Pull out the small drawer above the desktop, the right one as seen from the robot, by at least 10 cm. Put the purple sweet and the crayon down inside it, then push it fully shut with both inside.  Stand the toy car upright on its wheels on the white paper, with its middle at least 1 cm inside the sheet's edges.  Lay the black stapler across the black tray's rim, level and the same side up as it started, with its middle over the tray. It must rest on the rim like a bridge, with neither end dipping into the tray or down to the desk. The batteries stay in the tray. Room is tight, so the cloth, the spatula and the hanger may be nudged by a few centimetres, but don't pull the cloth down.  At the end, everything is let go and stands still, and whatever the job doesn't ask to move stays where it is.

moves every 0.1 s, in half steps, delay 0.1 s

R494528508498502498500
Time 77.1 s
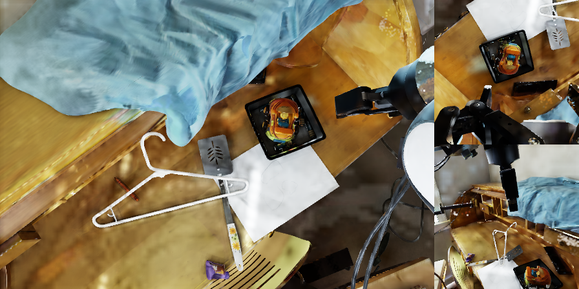C577 R557639295484598511402484492081e583570168

R488556518498504496500
R481580526496506496500
R477594531496508494500
R477598533496510494500
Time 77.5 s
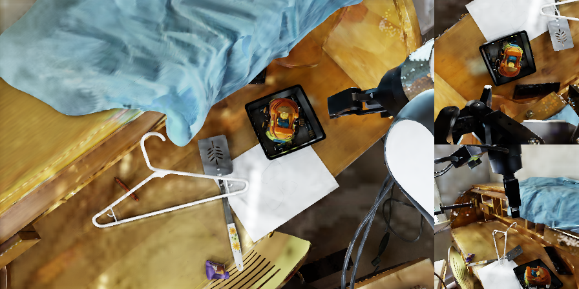C577 R555648297485598509401486494081e581570172

R477594533496510494500
R477592531496510494500
R477590531496510492500
R479590532498510492500
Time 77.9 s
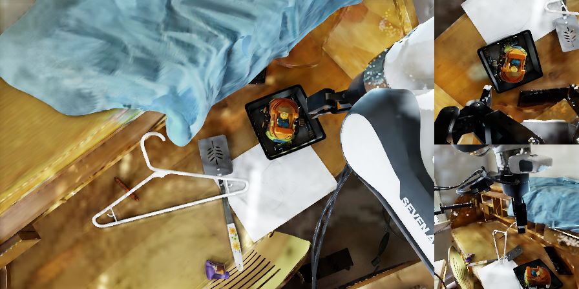C577 R552662301488599507401488498081e578571181

R479590534498510492500
R481592534498510492500
R483590534498510492500
R483590534498510490500
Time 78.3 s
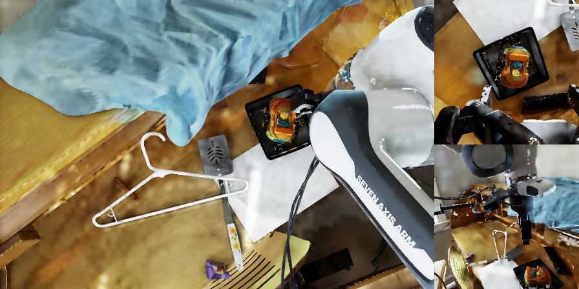C577 R549676305490599505401490502081e575572190

R481590536496510490500
R481588538496510490500
R481588542498510490500
R481588544498510490500
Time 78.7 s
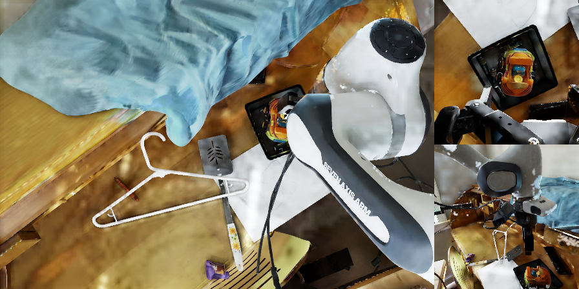C577 R546690309493600503400493507081e571576200

R481582542498508490500
R485560536498506492500
R489550534500506492500
R491540532500506494500
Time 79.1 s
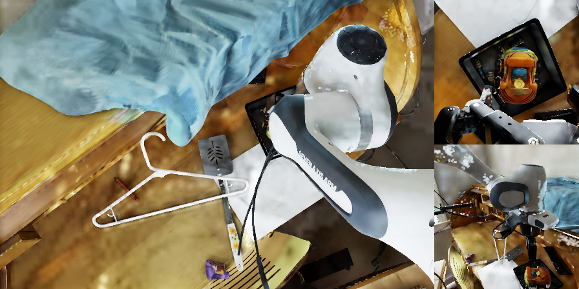C577 R543702312496600501401496510081e568580208

R491536528500506494500
R491532524500504494500
R493528522502504494500
R494522520502504494500
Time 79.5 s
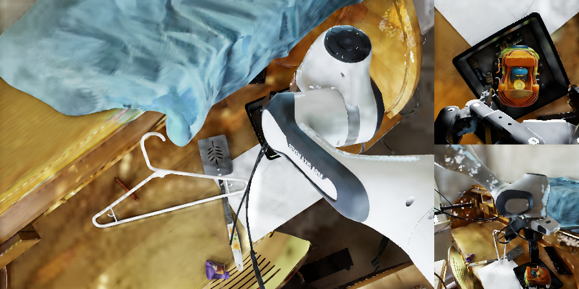C577 R542707314497600500401497512081e566582213

R496520518502504494500
R496516518502502494500
R496516518
R496516518502502494500
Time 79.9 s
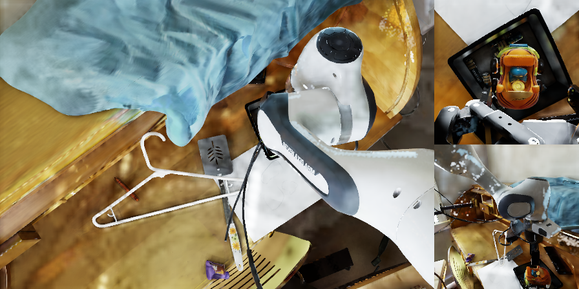C577 R542710315498600500401498512081e565584215

R498512514
R500506512
R500502512
R502498510
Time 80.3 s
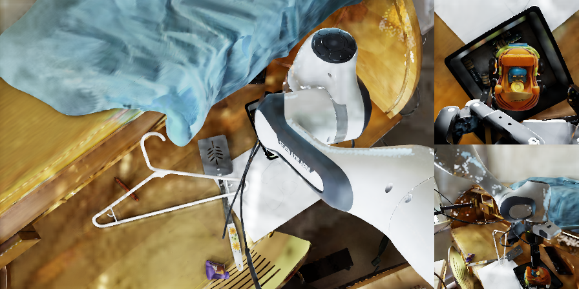C577 R541712316498600499401498513081e564585217

R502498510
R502498510
R500500508
R500500506
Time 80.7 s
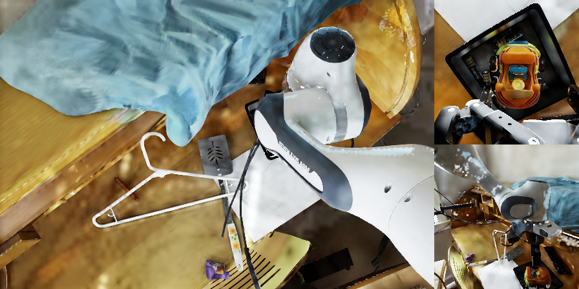C577 R541711317500600500401500513081e564585217

hold
hold
hold
hold
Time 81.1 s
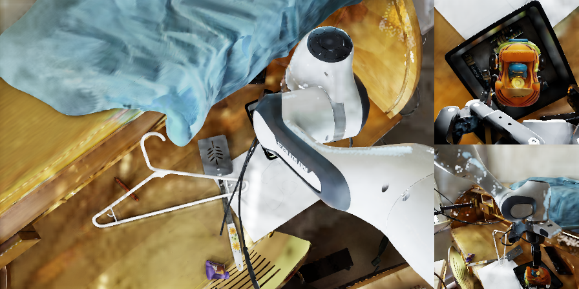C577 R541712317500600501401500513081e564586218

hold
R504528500
R508558502
R508580502
R510586500
R510572500
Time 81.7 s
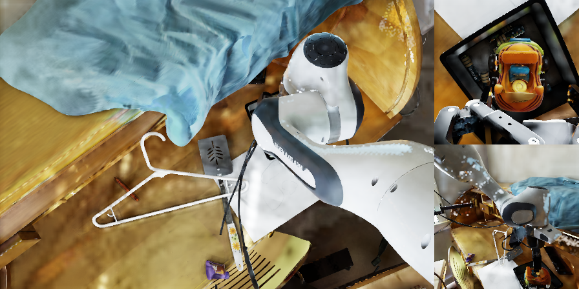C577 R542720318501600501401501513081e563588221

R508556500
R504540500
R502530500
R500524500
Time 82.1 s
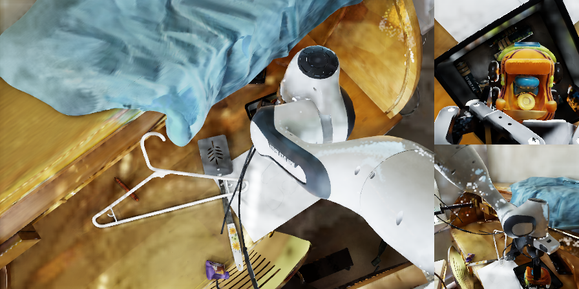C577 R543728318502600501401502514081e561592225

R500522500
R500516500
R500516500
R498514502
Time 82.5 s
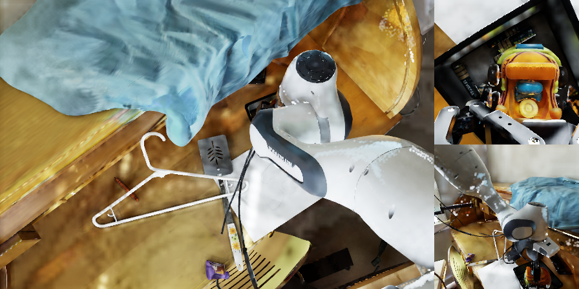C577 R543731318502600501401502513081e561594226

R498512502
R498512502
R498510500
R498508500
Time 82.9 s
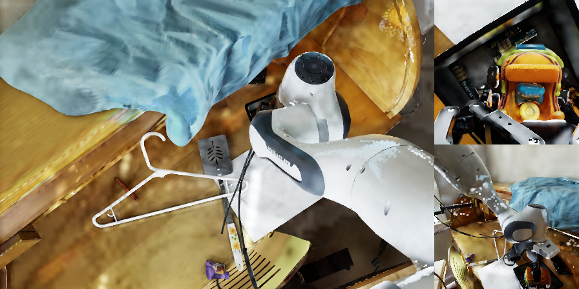C577 R543733318502600501401502513081e561594227

R498504500
hold
hold
R498500500498500506500
R498500498498500506500
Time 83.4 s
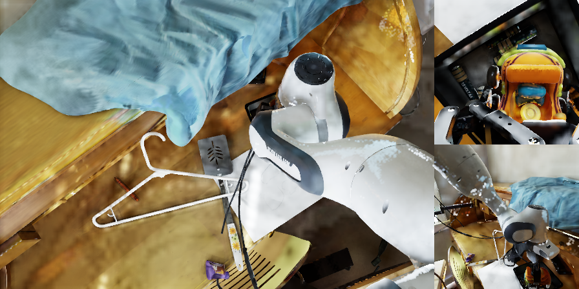C577 R543734318502600501401502514081e561595228

R498500498498498504460
R498500498498498502460
R496500498498498502460
R496502498498500502460
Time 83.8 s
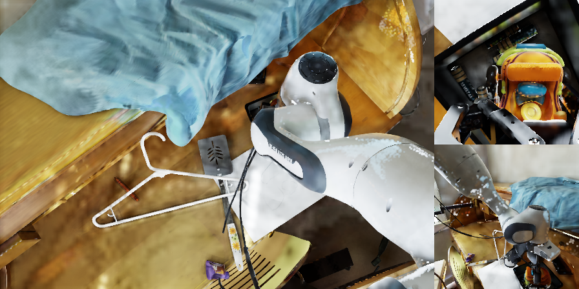C577 R543733319500600501401500513062e561595228

R500504494498500500460
R500504494498500500460
R500504494498500500460
R500504494
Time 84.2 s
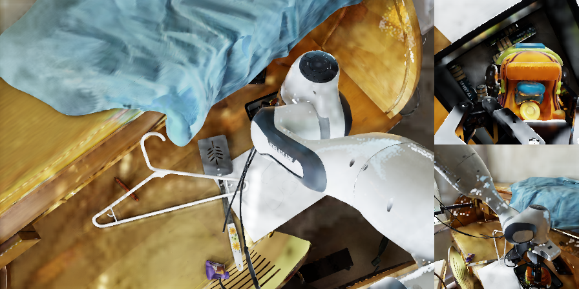C577 R543733319500600501401499513062e561595228

R500504494
R500504494
R500504494
R502474490
R506444488
R508414484
R510386486
R510396490
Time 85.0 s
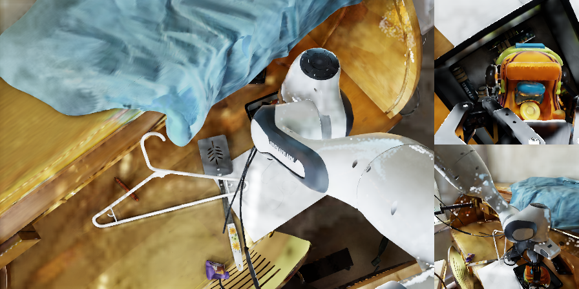C577 R542729317499600499401500513062e562593226

R512418492
R514448490
R514468490
R514476492
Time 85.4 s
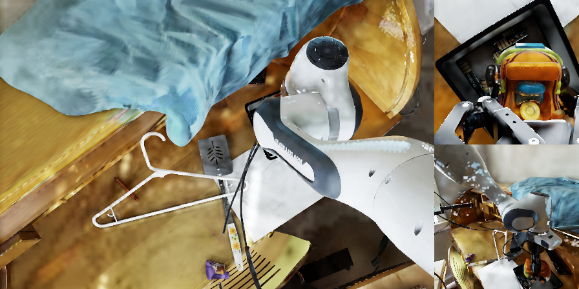C577 R542722317499600499401499513062e563589222

R514476494
R512474498
R508478498
R504486498
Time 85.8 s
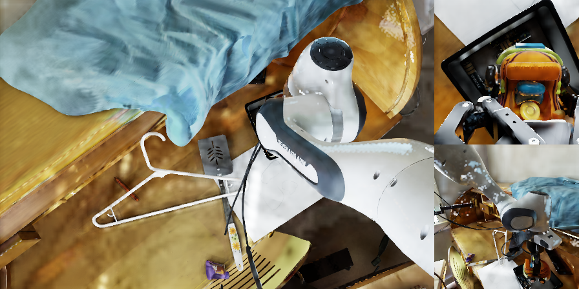C577 R544719317499600500401499514062e564588221

R502494498
hold
R500506502
R500506504
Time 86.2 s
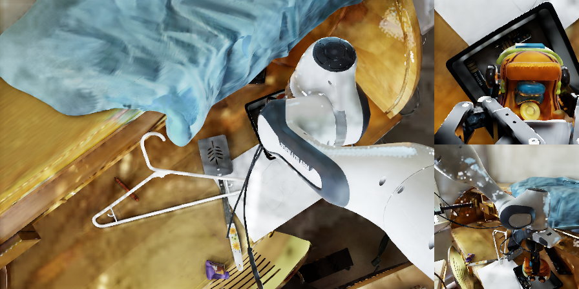C577 R544718316499600500401499513062e564587219

R500504506
R500504506
R500504506
R500504506
R498504506
R498504506
R495502476
R489498446
R488496424
R486486404502498500490
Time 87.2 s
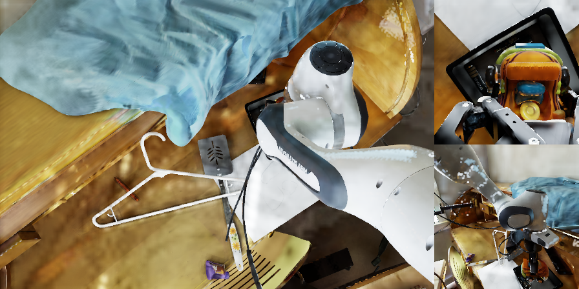C577 R543720312500600499401500513062e564586217

R489478394
R491472392
R491472390
R491472388502500504490
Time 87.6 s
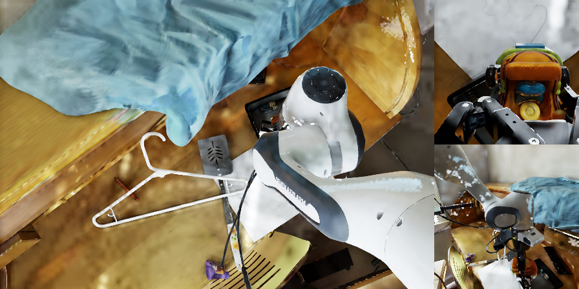C577 R541719299501600499401501512062e565581210

R491474390
R491474390
R491474390
R491476394504500504490
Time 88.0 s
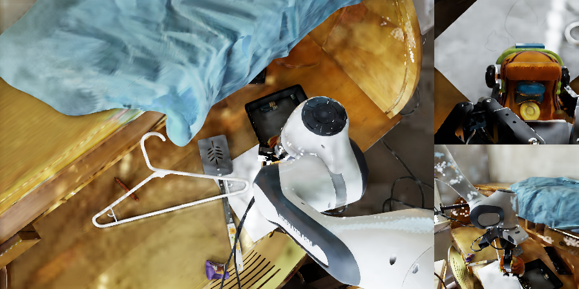C577 R539717284500600497401500512062e567576201

R489492396506500504490
R488510400506500504490
R490516416
R493538442
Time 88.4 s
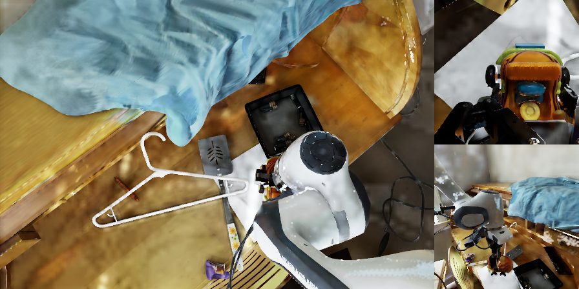C577 R537719271499600498401499511062e569574194

R495548468504502500490
R496548486
R496552498
R494552504502504500490
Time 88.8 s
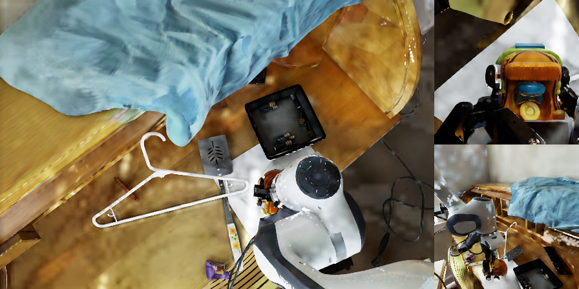C577 R536726266499600499401499511062e567575196

R494548506
R494540506
R492532508
R490526510
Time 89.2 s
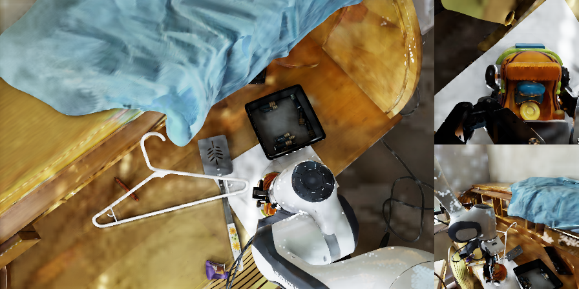C577 R537732266500600499401500512062e565577201

R490520510
R490518510
R490518510
R492514510
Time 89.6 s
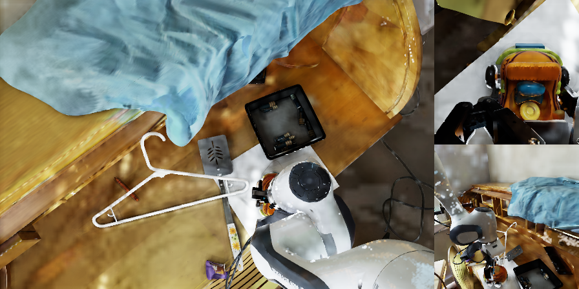C577 R537735266500600499401500512062e563578204

R492512508
R492508508
R492508506
R492510506
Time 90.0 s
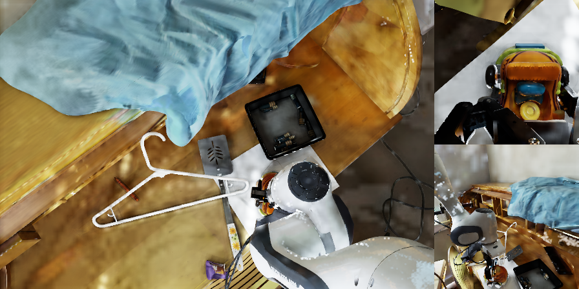C577 R536735267500600499401500512062e563579205

R492510506502504500519
R492510506502504500519
R494510504500502500519
R496506502500500500513
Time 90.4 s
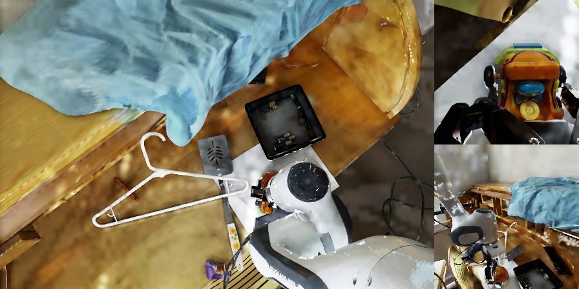C577 R536736267500600500401500513077e563579205

hold
hold
R502494500
R502496498
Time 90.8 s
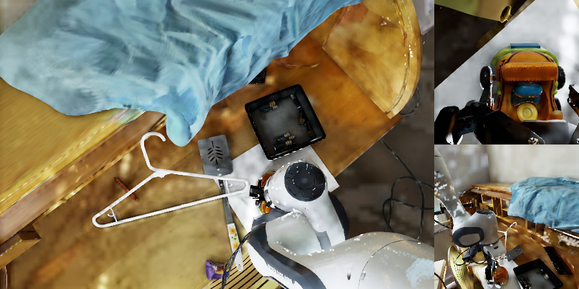C577 R535737268500600500401500513081e562580206

R502496498
R502496498
R502496498
R502496498
R502496498
R502496498
R502496498
R502496498
R502496498
R504496498
R504498496
R504500496
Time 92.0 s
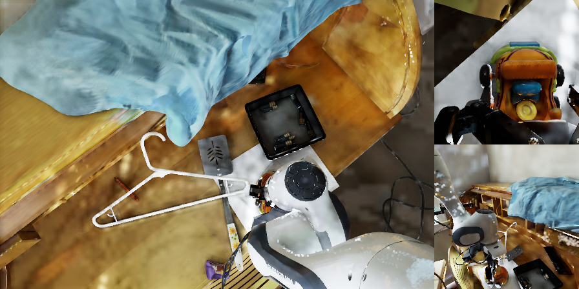C577 R535737268500600500401500513081e562579206

R502500496
hold
hold
hold
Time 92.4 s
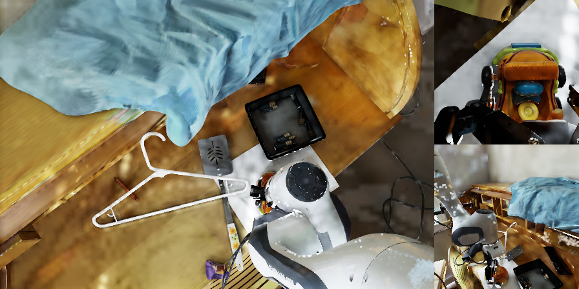C577 R536737267500600500401500513081e563578204

R500452500
R500404500
R502380510504490500500
R505372522508482502500
R511400538512470504500
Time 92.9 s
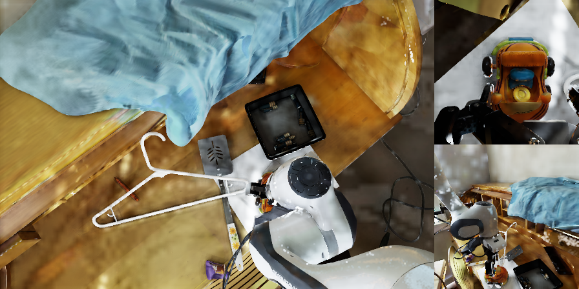C577 R534724270499600502401499510081e567575197

R515432546516458504500
R517456556516450504500
R514470562518448504500
R510474570520446506500
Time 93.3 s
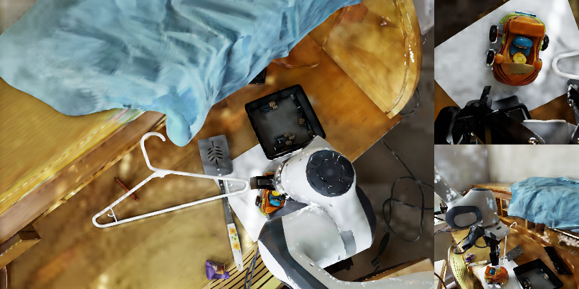C577 R537713277496599510401497488081e571572190

R504472578522448509500
R502470580522448509500
R500468584522448509500
R502470586522446509500
